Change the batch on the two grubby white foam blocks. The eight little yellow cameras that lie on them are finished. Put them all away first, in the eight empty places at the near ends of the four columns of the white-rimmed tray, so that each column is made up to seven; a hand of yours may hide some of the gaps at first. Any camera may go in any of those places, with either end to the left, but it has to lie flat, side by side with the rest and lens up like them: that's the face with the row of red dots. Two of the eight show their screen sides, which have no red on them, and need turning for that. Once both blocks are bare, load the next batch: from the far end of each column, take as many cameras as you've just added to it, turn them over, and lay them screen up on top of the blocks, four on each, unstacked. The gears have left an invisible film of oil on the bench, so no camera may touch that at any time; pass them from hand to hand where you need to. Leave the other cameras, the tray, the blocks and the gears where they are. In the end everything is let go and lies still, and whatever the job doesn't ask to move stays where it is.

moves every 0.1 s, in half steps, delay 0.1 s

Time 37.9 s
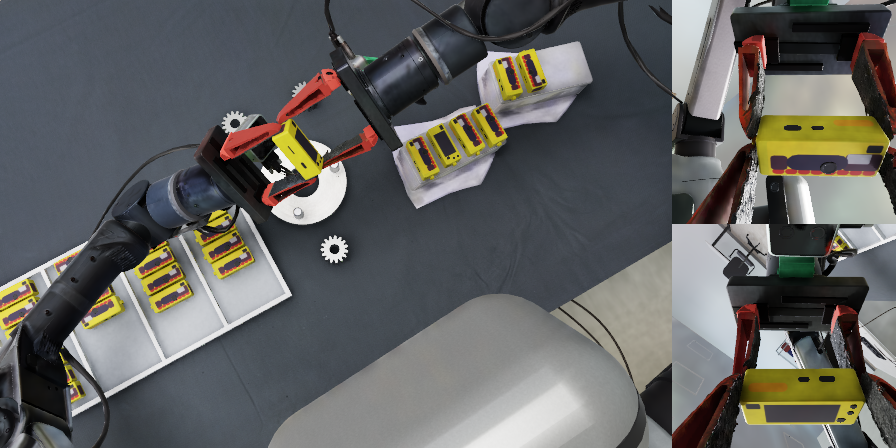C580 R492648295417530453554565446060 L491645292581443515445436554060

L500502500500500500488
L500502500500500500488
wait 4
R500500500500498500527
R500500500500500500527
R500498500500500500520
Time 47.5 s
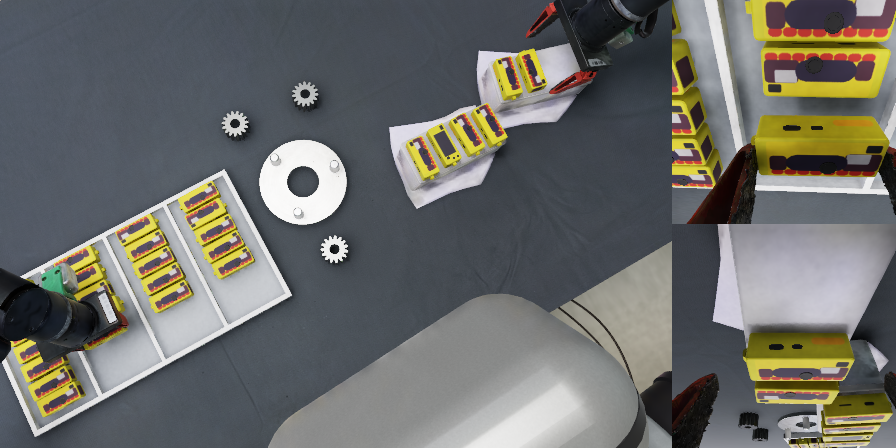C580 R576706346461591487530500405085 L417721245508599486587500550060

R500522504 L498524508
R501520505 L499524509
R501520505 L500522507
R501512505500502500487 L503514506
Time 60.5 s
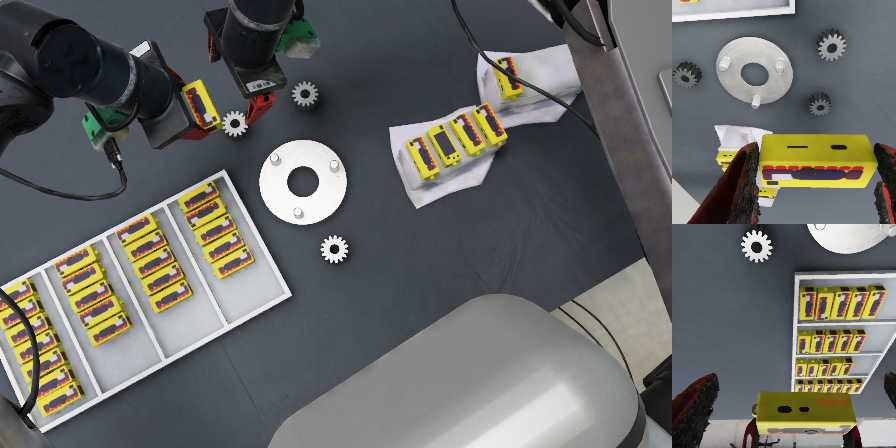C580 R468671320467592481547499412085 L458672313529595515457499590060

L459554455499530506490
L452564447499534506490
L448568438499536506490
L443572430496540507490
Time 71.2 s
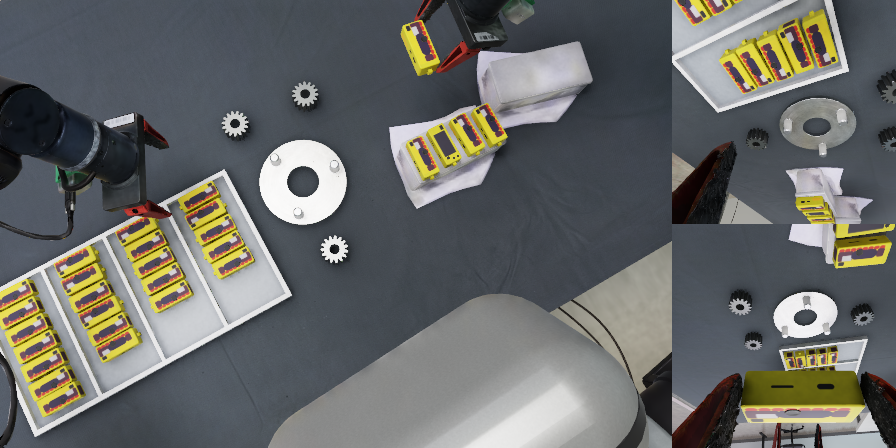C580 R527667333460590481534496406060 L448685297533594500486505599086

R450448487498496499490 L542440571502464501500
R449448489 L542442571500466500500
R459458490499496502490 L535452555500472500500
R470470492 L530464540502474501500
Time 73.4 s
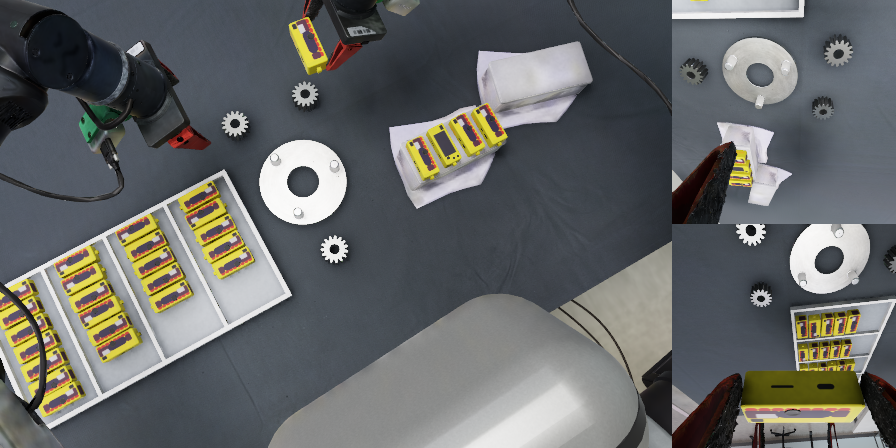C580 R491664330463591480540496408060 L457672313531594511452505588086

R351580423500486496490
R379564425501488498490
R423542446500492500490
R464522470
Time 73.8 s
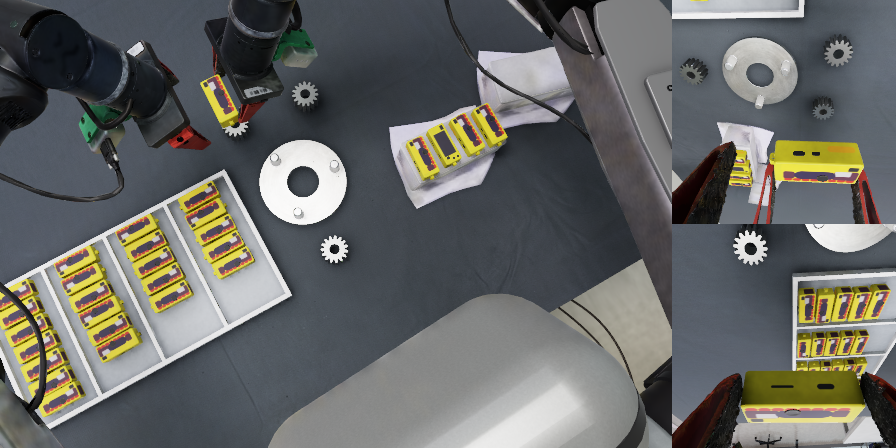C580 R465677318467592477546495412060 L457672313531594511452505588086

R491510495
R498504503
R498504503
R499504502
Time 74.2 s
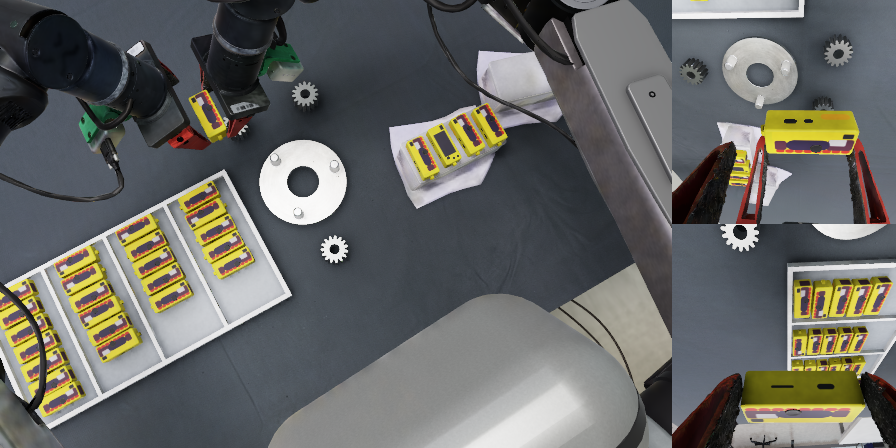C580 R463679316467592477547494412060 L457672313531594511452505588086

R497504501
hold
hold
hold
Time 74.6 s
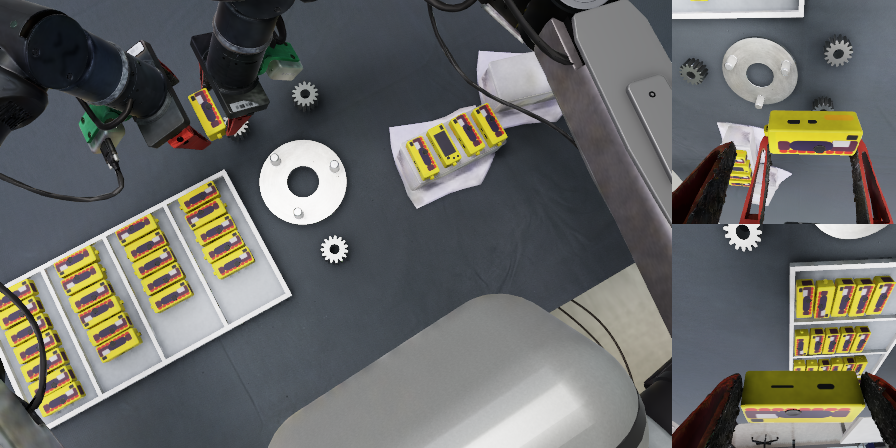C580 R463679317467592477547495412060 L457672313531594511452505588086

hold
L503516502
L511546504501500503500
L514558504
L518546497
L516524496
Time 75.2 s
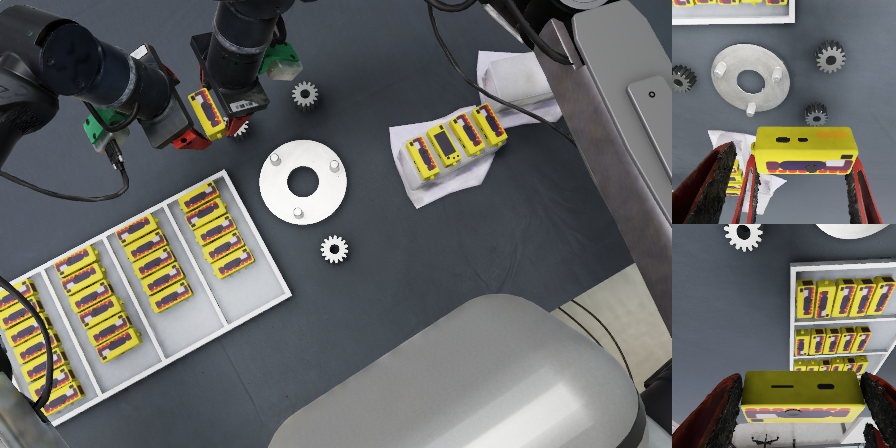C580 R462679317467592477547495412060 L457677314528595513452502588086

L508510498
L507506500
L507504500
L507504500
L504504500
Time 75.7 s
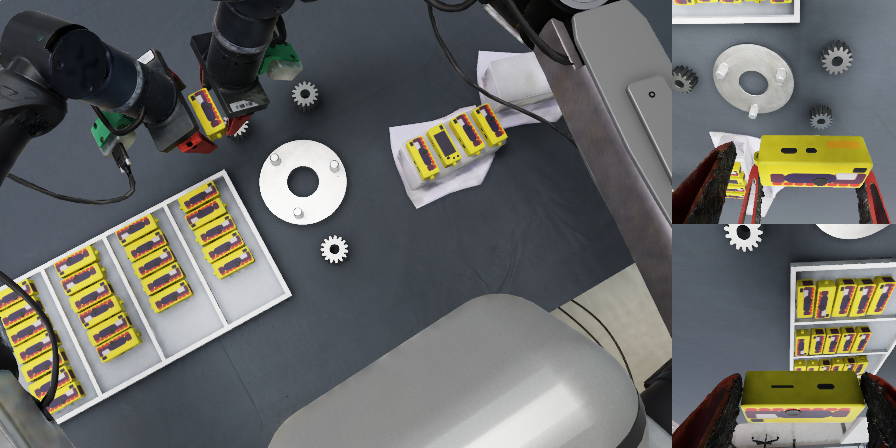C580 R462679317467592477547495412060 L458679314529595512452503588086

L503504499
L503504499
hold
hold
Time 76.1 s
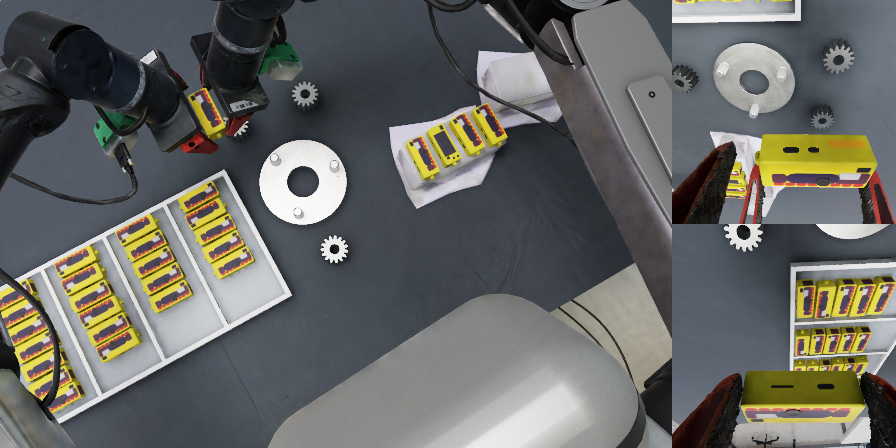C580 R462679317467592477547495412060 L458679314529595512452503588086

hold
hold
L500500500500500500461
L500500500500500500461
L500500500500500500473
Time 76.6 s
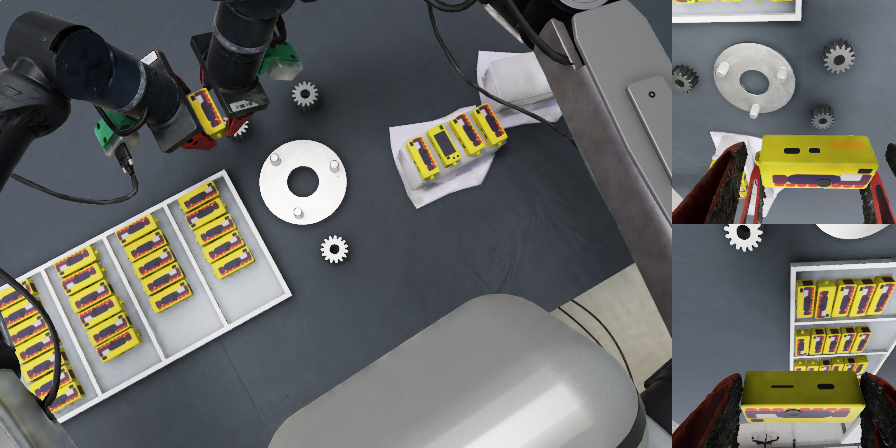C580 R462679317467592477547495412060 L458679314529595512452503588067

L500500500500500500488
L500500500500500500488
L500500500500500500488
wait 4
R500500500500500500527
R502500501500500500527
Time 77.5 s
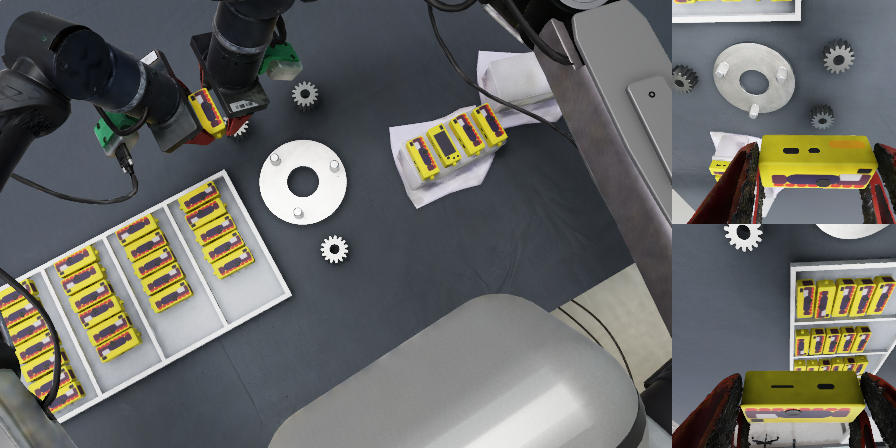C580 R462679317467592477547495412063 L458679314529595512452503588060

R502498501500500500520
hold
R504490500 L496488500
R508482502 L492478498
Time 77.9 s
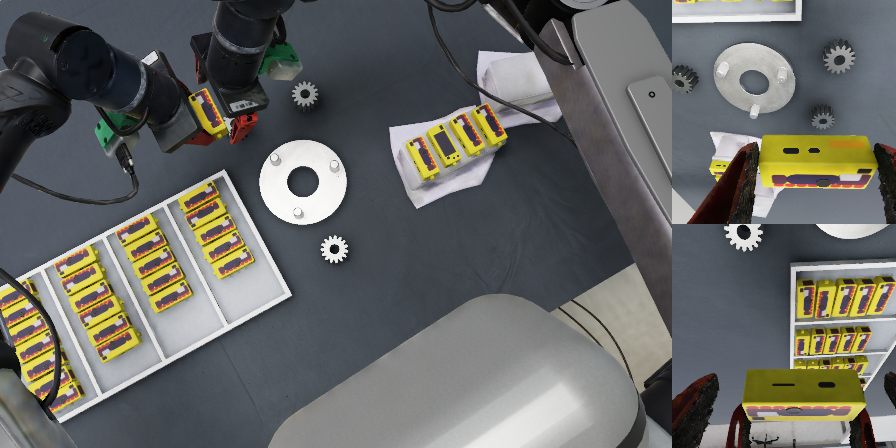C580 R462679317467592477547495412085 L458679314529595512452503588060

R512472507 L489468496
R513460510 L484458495
R514464508 L481458496
R512470507 L480462498
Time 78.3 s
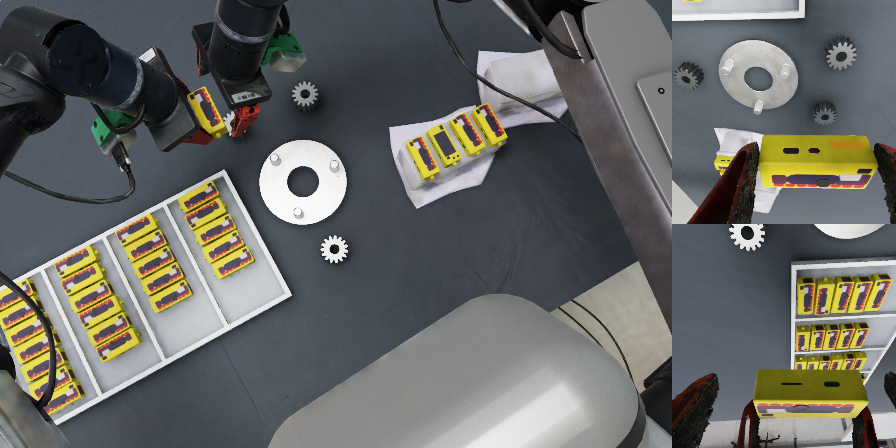C580 R464675318466591477546495411085 L458676314530595511453504588060

R510484503 L488476497
R506492501 L491486499
R505498499 L492492498
R505498499 L492492498
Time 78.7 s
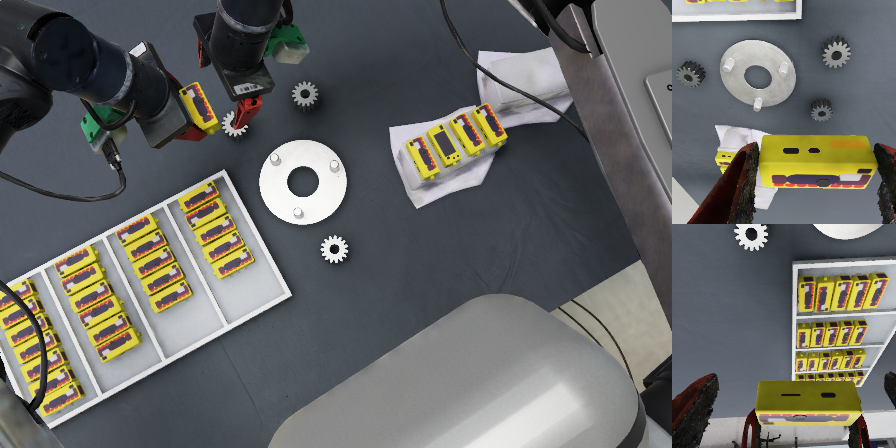C580 R465672319466591478546495411085 L457673313529595512453504588060

R504498498 L492492498
R504498498 L494492499
R503498499 L494492499
L496496500
hold
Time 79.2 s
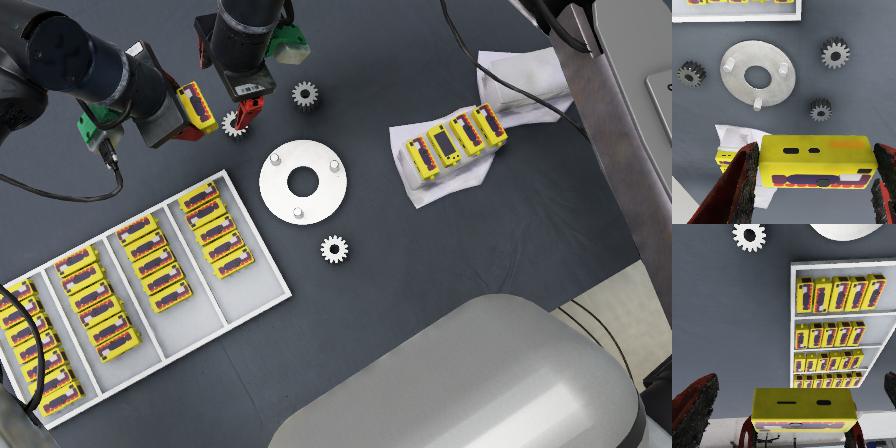C580 R465672319467592477547495412085 L456672313529595512452504588060

hold
hold
L498502499500502500490
L492508491499508502490
L483520481501514503490
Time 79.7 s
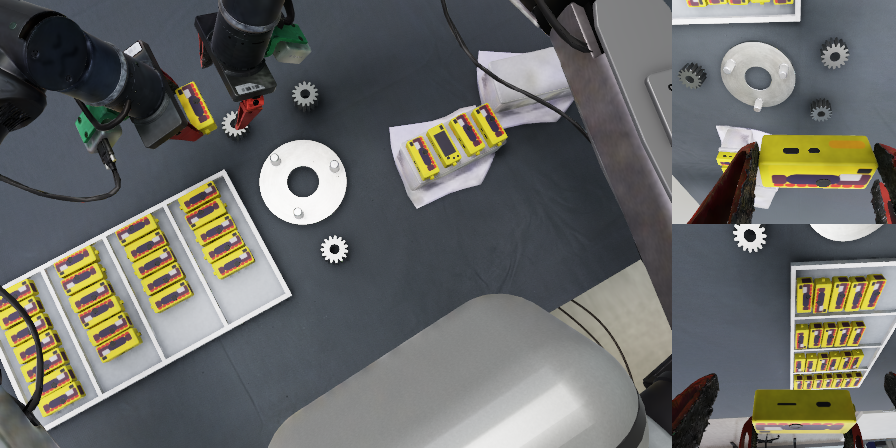C580 R465672319467592477547495412085 L456672313529595512454503589060

L473534471500520504490
L464546458500526504490
L457560447499530506490
L454568436499534506490
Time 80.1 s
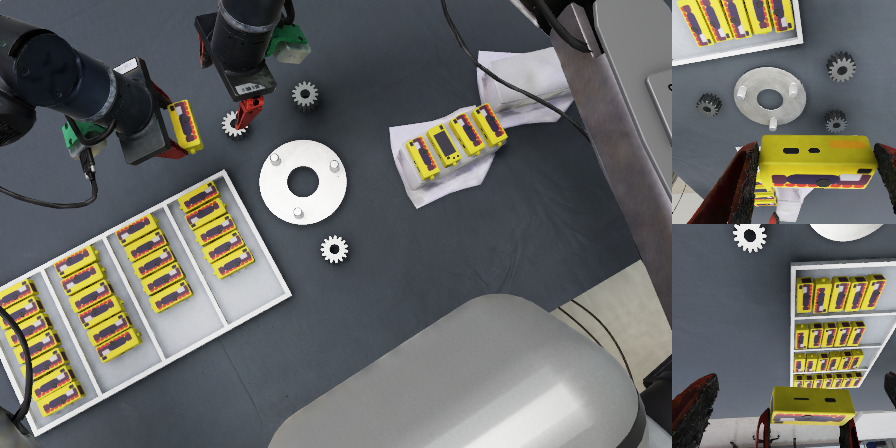C580 R465672319467592477547495412085 L451676308528596508470500595060

L450574427497540505490
L446578418498544503490
L444580410498546503490
L443580402496546502490
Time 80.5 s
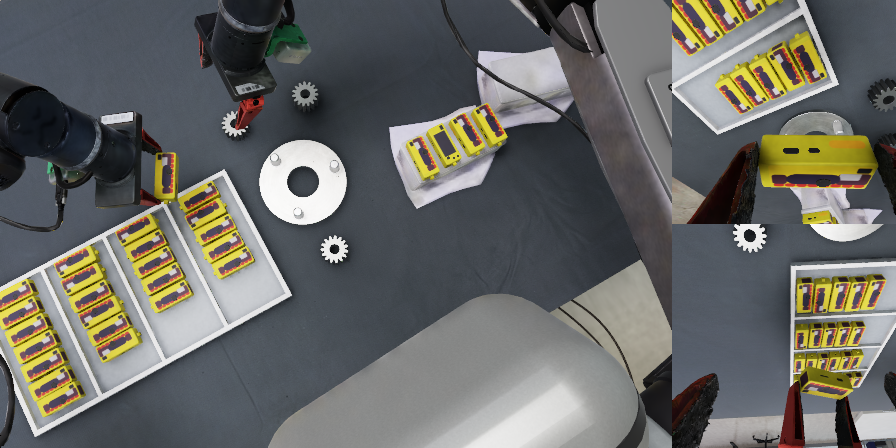C580 R465672319467592477547495412085 L443688294525597501501499600060

L446578397495548501490
L451576393495550501490
L455574391496550500490
L456570389495548497490
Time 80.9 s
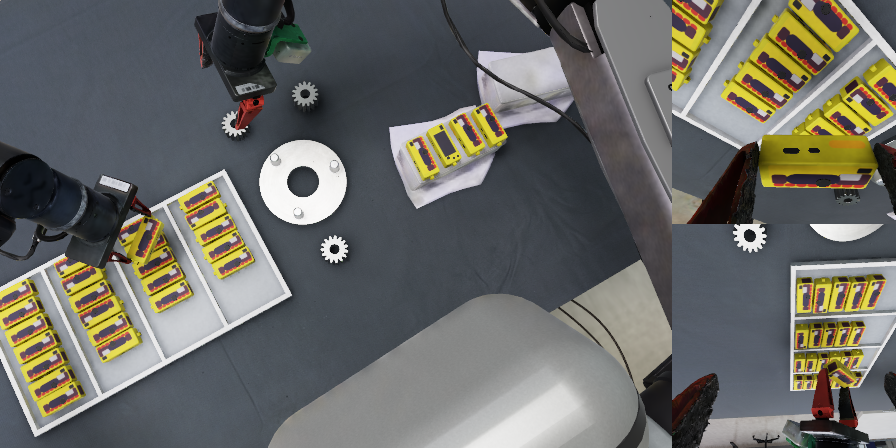C580 R465672319467592477547495412085 L434701276521597491538500592060

L460564389495546497490
L464558391495544497490
L471552395493542496490
L473546403493538496490
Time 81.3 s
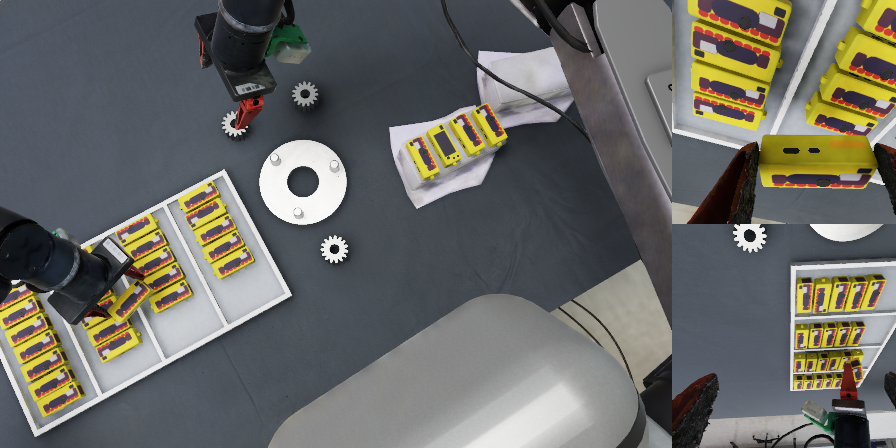C580 R465672319467592477547495412085 L427711257518597482568500574060

L478540414493534496490
L484534424495530497490
L489526438496524495490
L493520452496518495490
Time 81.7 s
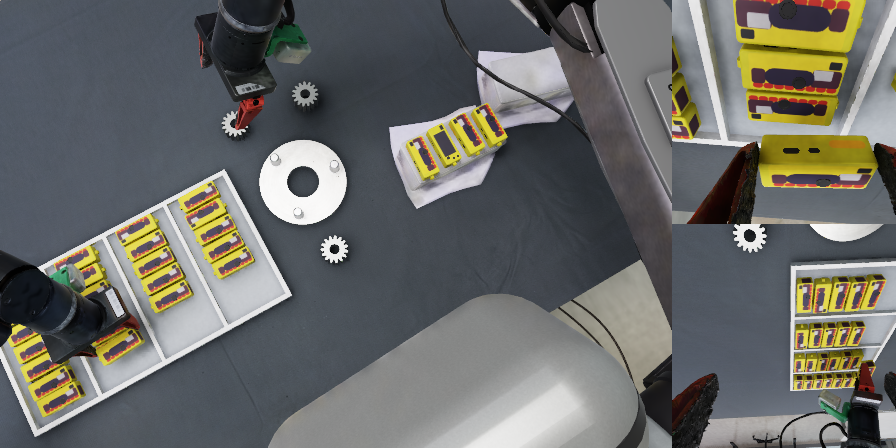C580 R465672319467592477547495412085 L423717243516596476584500555060

L495514469498510499490
L498510483
L501508491
L500506496
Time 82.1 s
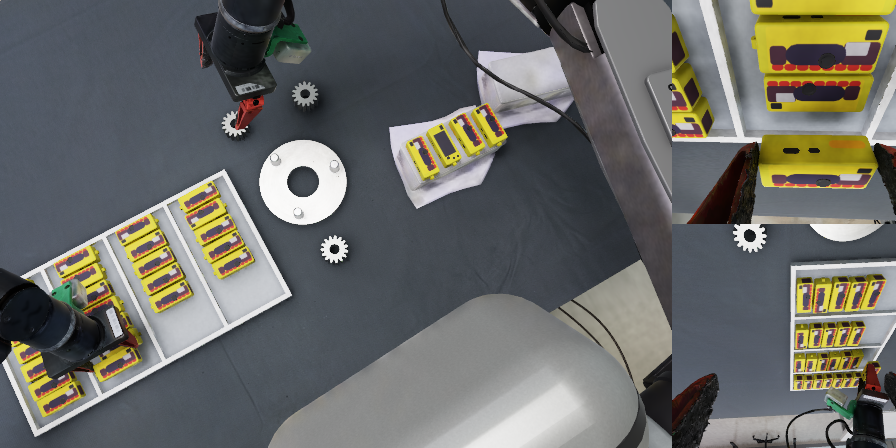C580 R465672319467592477547495412085 L422718238515595474587500550060

L502506497
L502506497
L502506497
hold
hold
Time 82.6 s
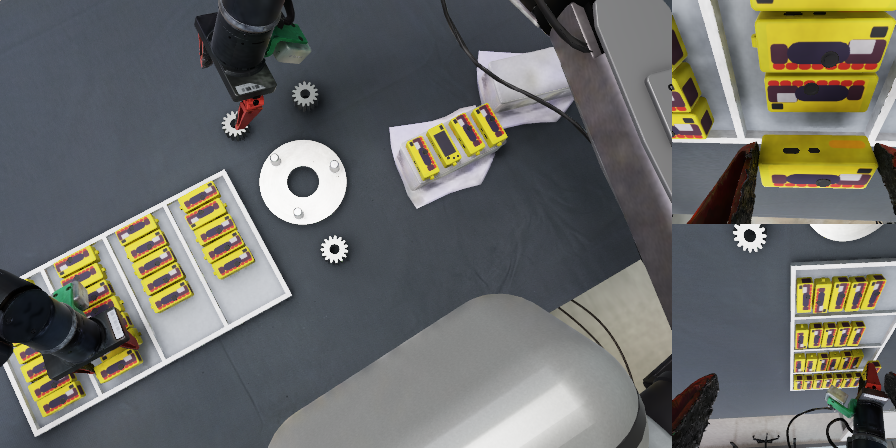C580 R465672319467592477547495412085 L422719237515595474587500549060

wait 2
R507504504
R529516517
R561532535499500502500
R595552552498504503500
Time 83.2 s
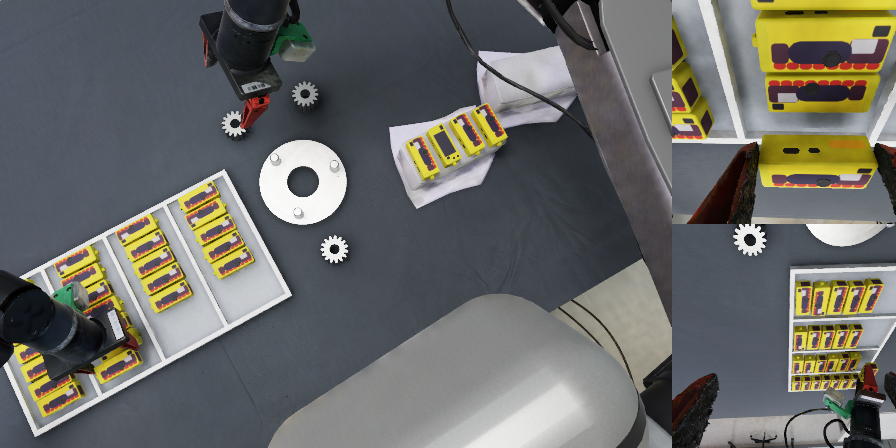C580 R468672320467591477548496412085 L422719237515595474587500549060

R627570560497506505500
R655580560498506503500
R677582554499506502500
R691582541499508502500
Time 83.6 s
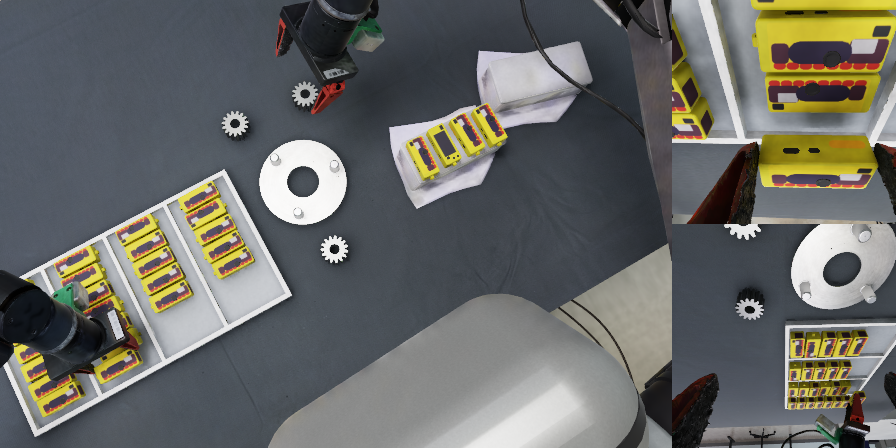C580 R491684329464590476549497413085 L422719237515595474587500549060

R698578525500508500500
R701570508501508498500
R694558492503506499500
R678546480503506499500
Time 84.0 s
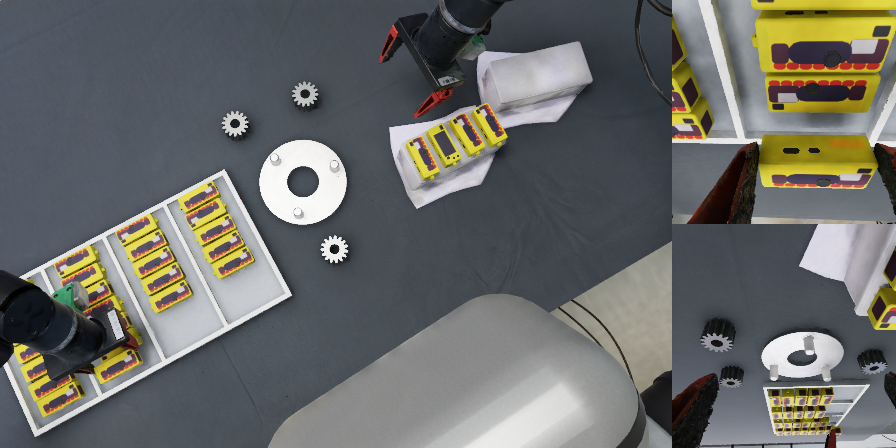C580 R527697331463590478548498412085 L422719237515595474587500549060

R658536474502506497500
R630524471502506497500
R596516474
R558510483
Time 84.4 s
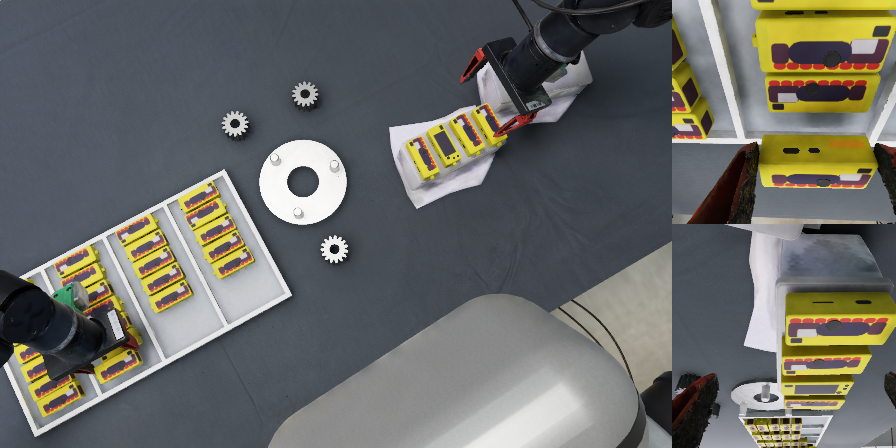C580 R554703326463591480546499411085 L422719237515595474587500549060

R527506493
R506504497
hold
R498504499
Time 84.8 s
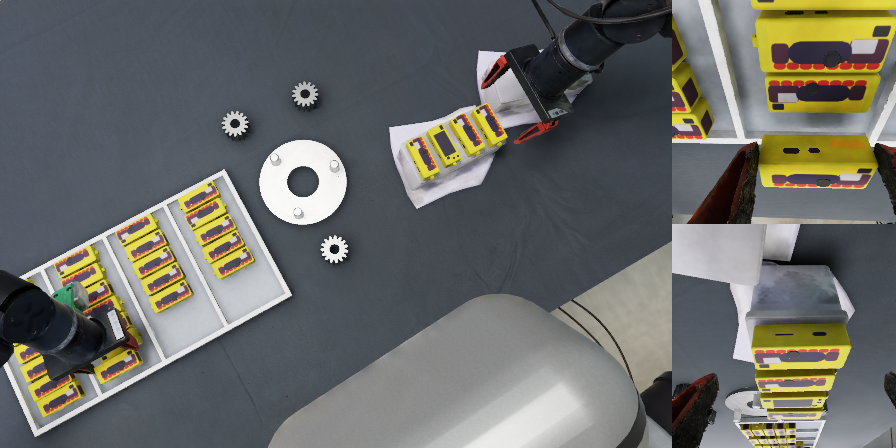C580 R559704325463591480545499410085 L422719237515595474587500549060

R498504499
hold
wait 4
R499508502502496501500 L502506504
R501516503 L506514506
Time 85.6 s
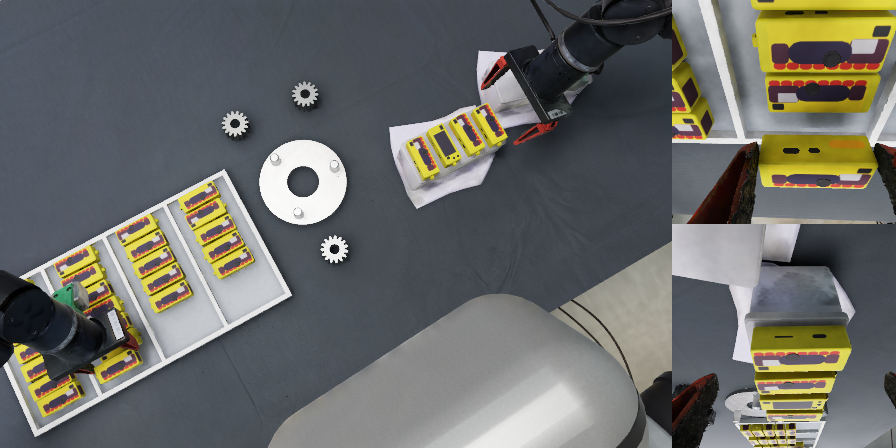C580 R559704325463591481545499411085 L422719237515595474587500549060

R501520503 L507520504
R501520503 L504520505
R501520503 L503522506
R501522503 L500522507
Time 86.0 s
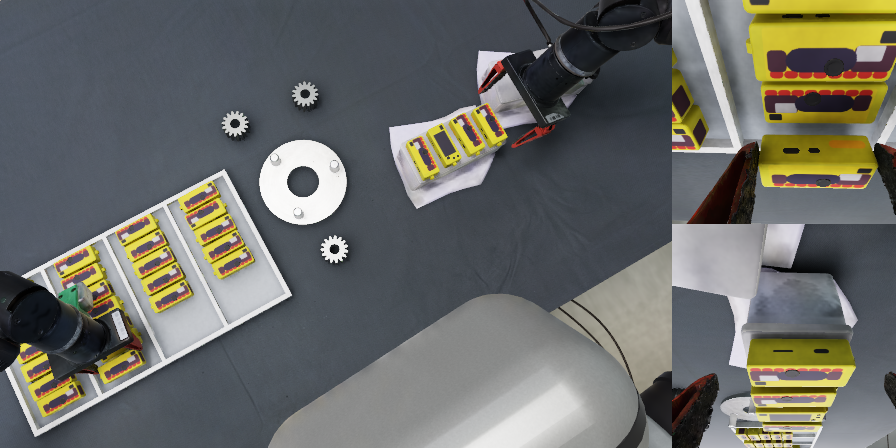C580 R559707324463591480547500411085 L422722237515595473587500549060

R501522503 L503522506
R499520502 L504522505
R499512502501498498487 L504514505
R501506503501498498487 L504506505
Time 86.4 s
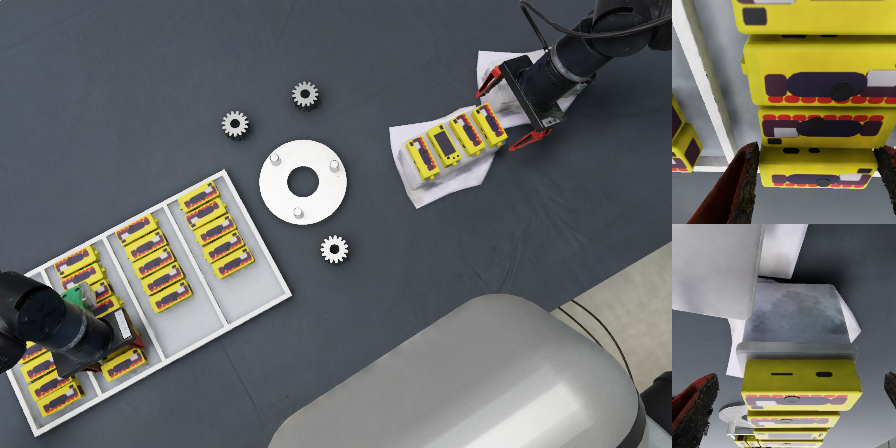C580 R559711324463591480546500411085 L422725237515595473587500549060

R500502504498500499492 L501502505
R500502504 L501502505
L502502504
hold
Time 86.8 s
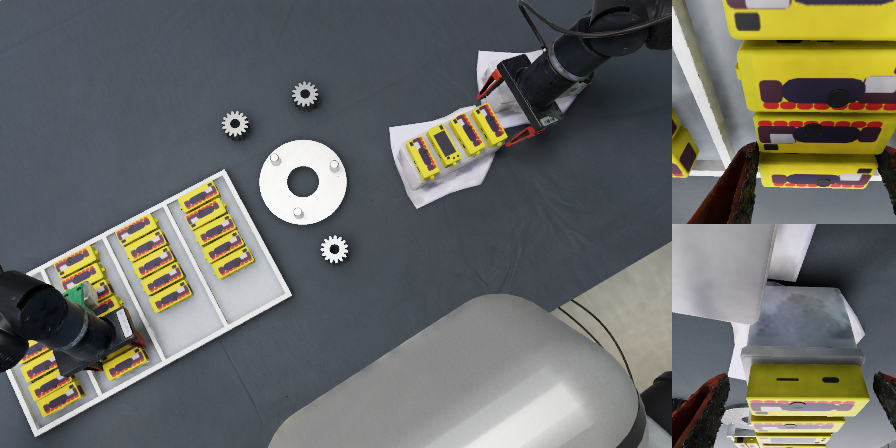C580 R559711325463591481547500412074 L422726238515595473587500549060

R502504501 L500504500
R502506501 L500506500
R500506500500500500473 L500504500498498499514
R500502500500500500473 L500502500498500499514
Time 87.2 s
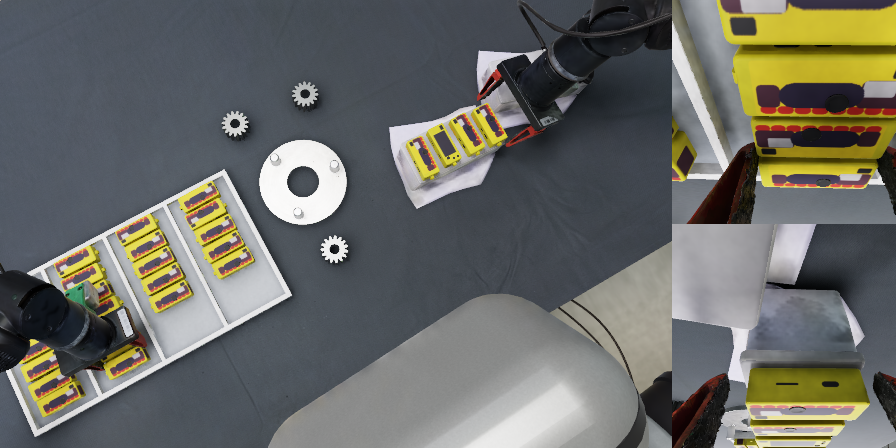C580 R559712325464591480547500412068 L422727238515595473587500549061

R500500500500500500484 L500500500500500500510
R500500500500500500487
R499500502502500501487
R499500502500500500487
hold
R500488500 L500492500
R499476502 L500484500
R500462500 L501472498
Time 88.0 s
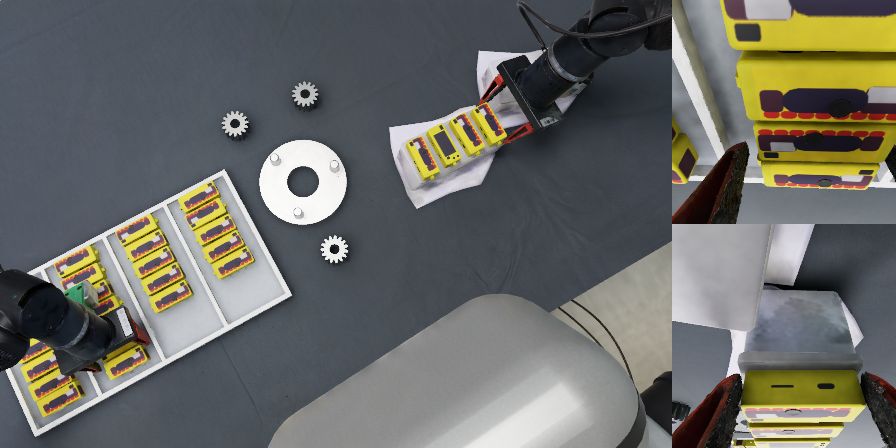C580 R559712325464591480547499412060 L422727238515595473587501549072

R500450500 L503464499
R493452500 L500460516500488500500
R483458502 L504460530499478502500
R469454498 L514454552501470503515
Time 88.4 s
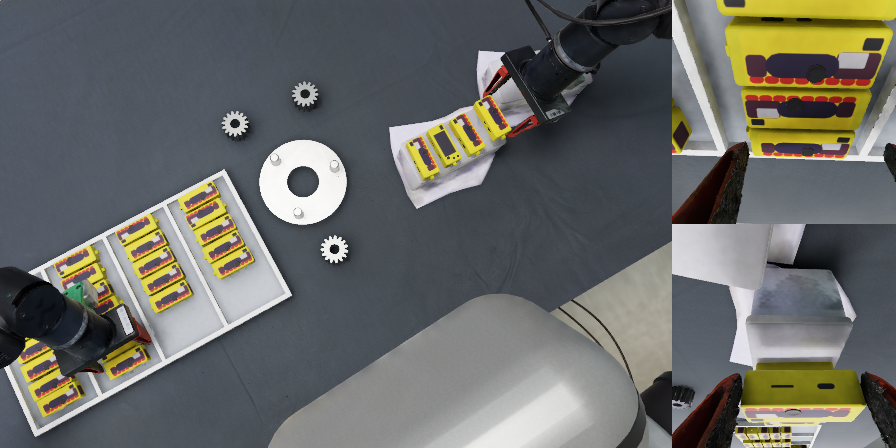C580 R559704325464591480547499412060 L424722239518595473584500554072

R458448497 L526446571502466501515
R447444495 L531442583502464501509
R447446495 L530442584503464502500
R448446493501498503490 L533442584503464502500
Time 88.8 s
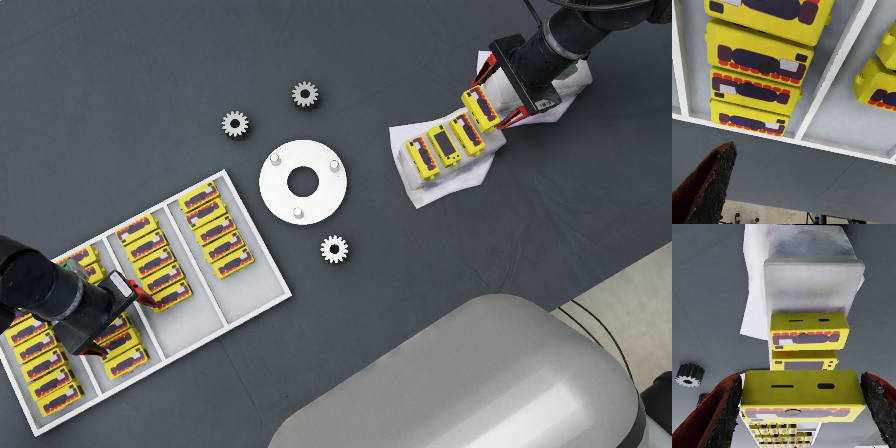C580 R553697325464591480546499411060 L428714248523594476570501572086

R450444494 L531440583503464499500
R450444494 L533440584503466499500
R447444495499498502490 L531440583503466502500
R448446493 L534442582503466502500
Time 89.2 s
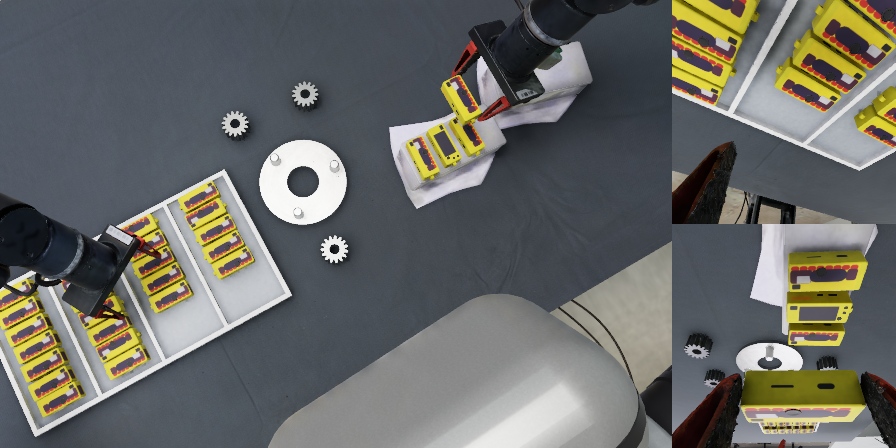C580 R543686324463591480546499411060 L435704264529595484545501589086

R450446494 L534440582502464501500
R451446497 L535440580502464501500
R452444500 L536440581503464502500
R450446499501498503490 L536440581503466502500
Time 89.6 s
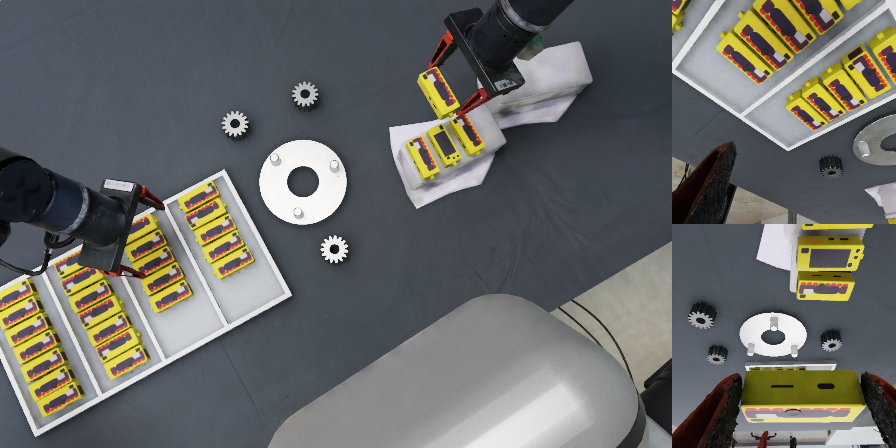C580 R534676323463591479547498412060 L441694279531595493519502598086

R451446497 L535440580502466501500
R453446498 L536440578502464501500
R453444498 L537440579502464501500
R451444497 L537440579504466500500
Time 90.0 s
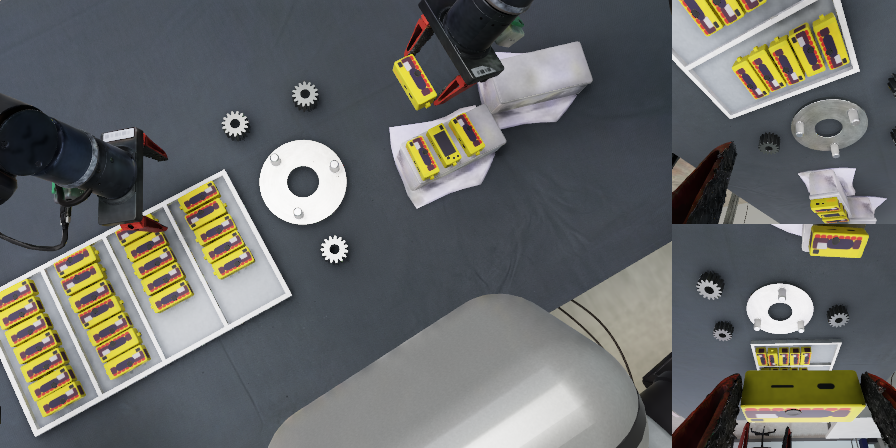C580 R525667322462590479547499412060 L447684293532595501491502600086

R451446497499500502490 L539440580503466502500
R451446497 L538440578502466501500
R454446496 L541438577502466501500
R463456497 L534450561502470501500
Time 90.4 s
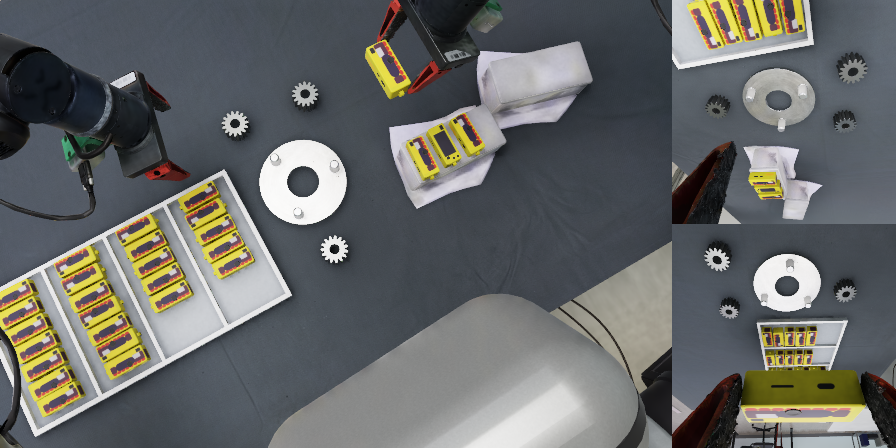C580 R516657322462590478547498412060 L453675307530595510465502594086

R471468497 L528462544503474502500
R487484499 L515480522502486501500
R496490500 L502488508
R500494500 L498492503
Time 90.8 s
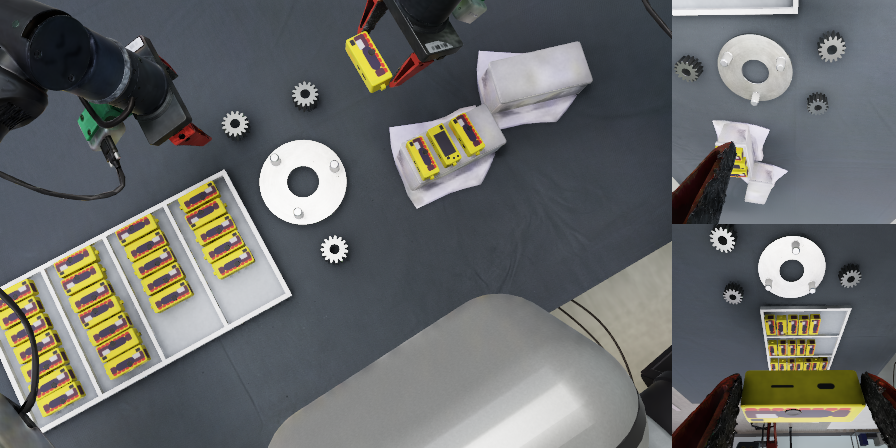C580 R511653322462590478548499412060 L458670314529595514451502587086

R502494501 L496494502
R502496501 L496494502
R500496500 L498494503
L499494502
hold
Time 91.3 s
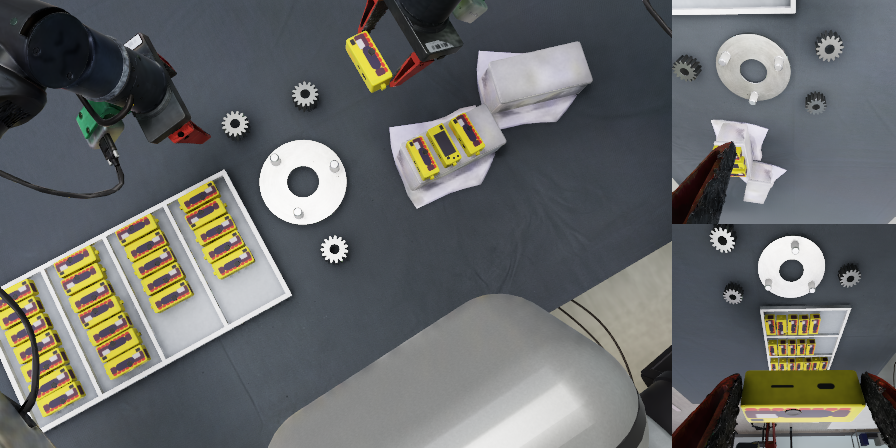C580 R511652322462590478547499412060 L457669314528595515451501587086

hold
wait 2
R486504504
R453518510
R404540514501500498490
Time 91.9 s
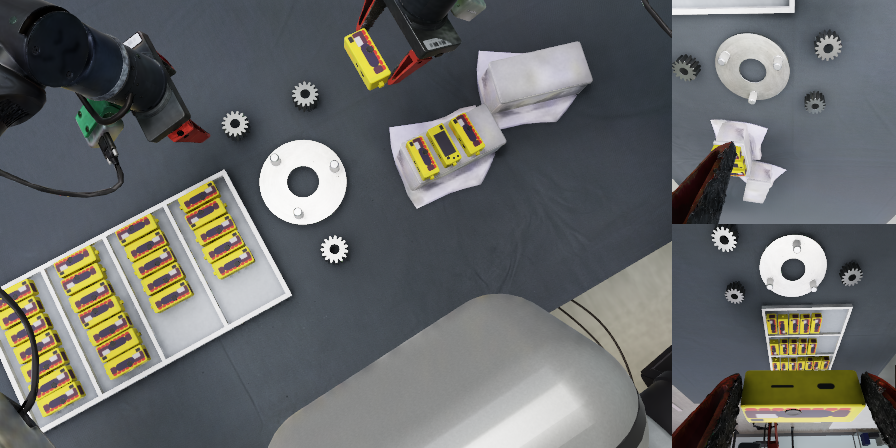C580 R510652323462590479547499412060 L457669315528595515451501587086

R363566506502498497490
R335584490502496497490
R331592469500494496490
R344592454499494497490
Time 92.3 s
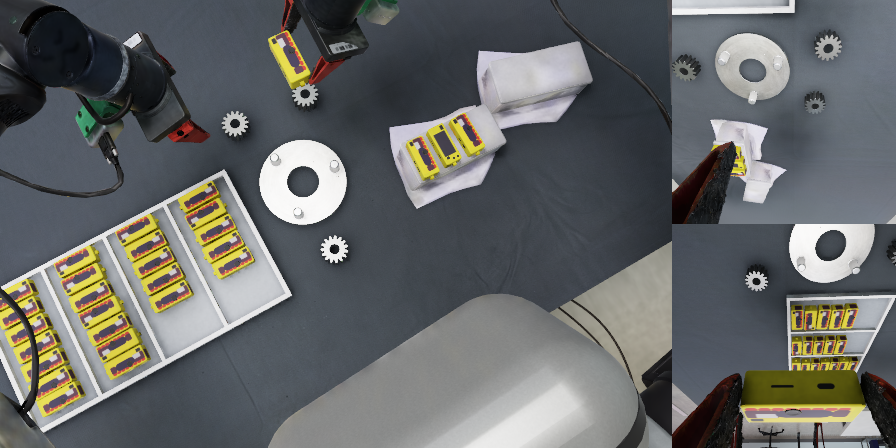C580 R485663326463591481546500411060 L457669315528595515451501587086

R372578449
R417554459
R461526475
R490510494
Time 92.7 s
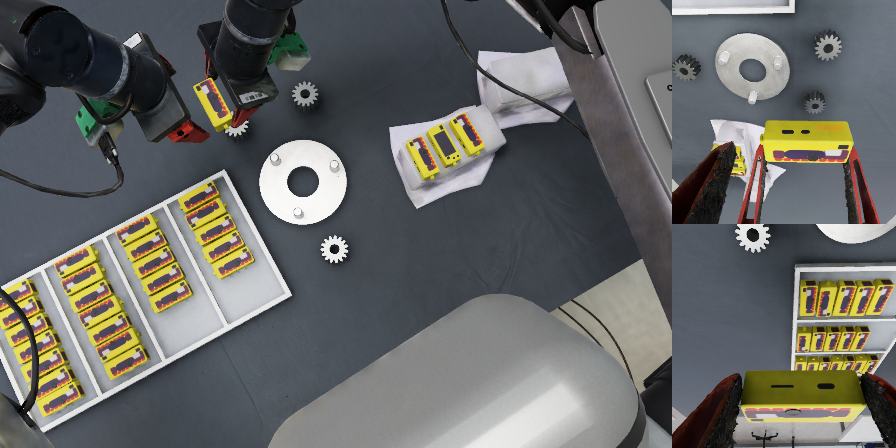C580 R464676318465591479548498412060 L457669315528595515451501587086

R500502504
R500502504
R498502503
hold
hold
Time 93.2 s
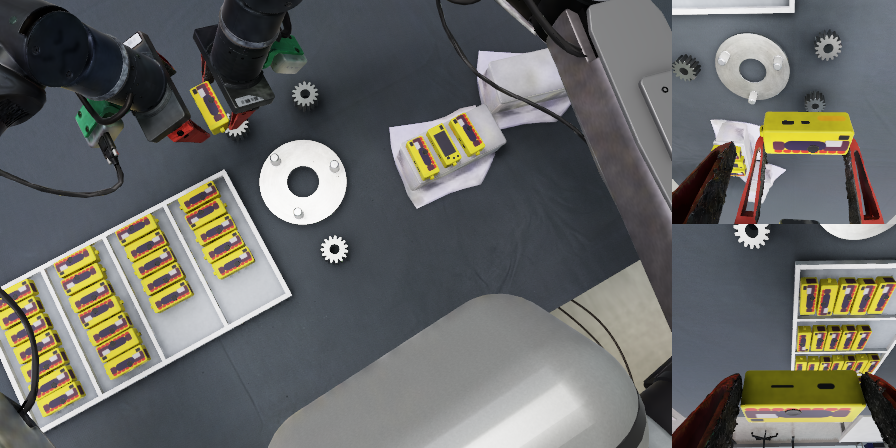C580 R464676318465591479548499412060 L457669315528595515451501587086

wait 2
L506518501
L519550504501500503500
L524562502
L525550496
